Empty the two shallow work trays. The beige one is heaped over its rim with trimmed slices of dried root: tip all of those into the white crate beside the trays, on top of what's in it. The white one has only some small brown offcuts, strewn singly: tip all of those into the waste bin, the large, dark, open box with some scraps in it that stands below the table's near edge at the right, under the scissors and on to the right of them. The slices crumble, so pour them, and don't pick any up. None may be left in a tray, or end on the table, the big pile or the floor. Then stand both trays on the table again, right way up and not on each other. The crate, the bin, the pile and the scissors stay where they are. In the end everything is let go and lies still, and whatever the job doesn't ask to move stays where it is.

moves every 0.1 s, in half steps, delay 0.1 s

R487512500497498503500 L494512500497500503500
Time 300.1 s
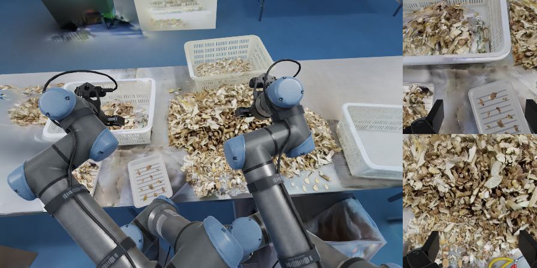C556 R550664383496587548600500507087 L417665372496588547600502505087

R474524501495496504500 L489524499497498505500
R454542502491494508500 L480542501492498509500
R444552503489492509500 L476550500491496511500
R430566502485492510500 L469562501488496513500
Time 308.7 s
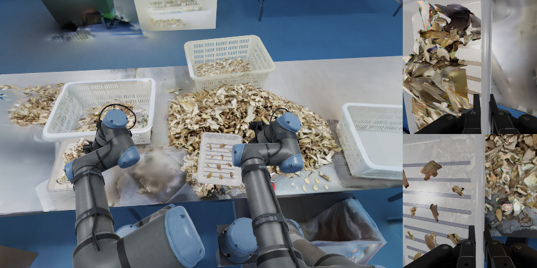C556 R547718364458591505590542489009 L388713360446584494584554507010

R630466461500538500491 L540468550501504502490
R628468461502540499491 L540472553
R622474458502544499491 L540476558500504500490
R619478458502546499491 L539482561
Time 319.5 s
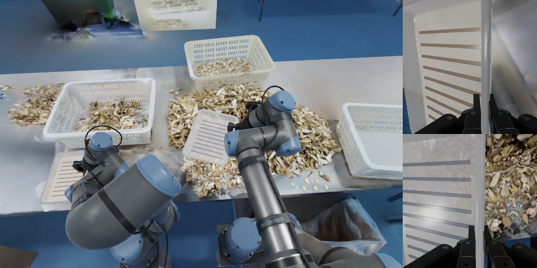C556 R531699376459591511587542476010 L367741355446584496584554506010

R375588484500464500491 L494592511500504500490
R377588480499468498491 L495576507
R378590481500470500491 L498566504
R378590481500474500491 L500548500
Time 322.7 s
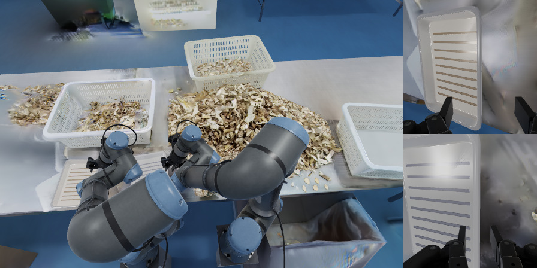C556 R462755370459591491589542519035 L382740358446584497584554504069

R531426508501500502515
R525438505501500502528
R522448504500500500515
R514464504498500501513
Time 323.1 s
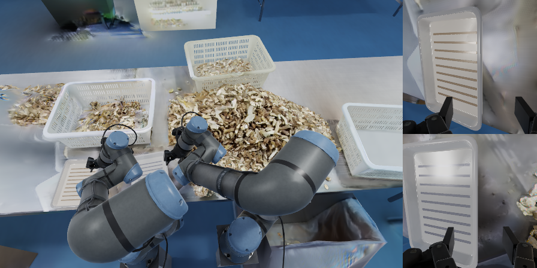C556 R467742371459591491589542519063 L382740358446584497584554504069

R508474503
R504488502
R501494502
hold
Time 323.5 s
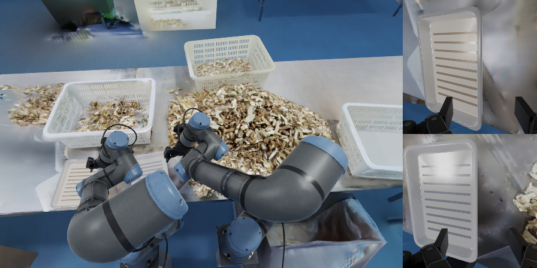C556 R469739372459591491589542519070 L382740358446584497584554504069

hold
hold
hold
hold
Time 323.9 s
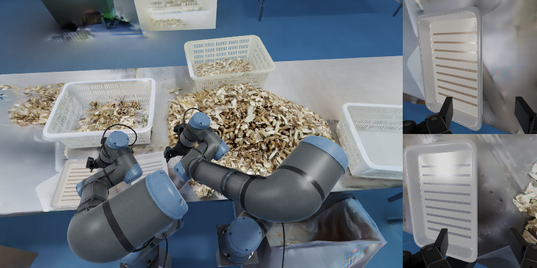C556 R469738372459591491588542519070 L382740358446584497584554504069

hold
hold
hold
hold
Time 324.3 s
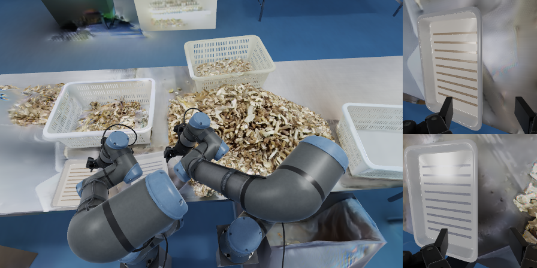C556 R469738372458590491588543519070 L382740358446584497584554504069

hold
hold
hold
hold
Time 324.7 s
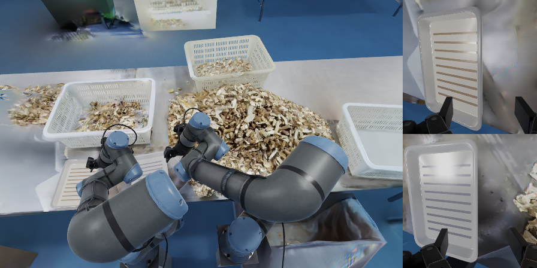C556 R469738372458590491588543519070 L382740358446584497584554504069

done
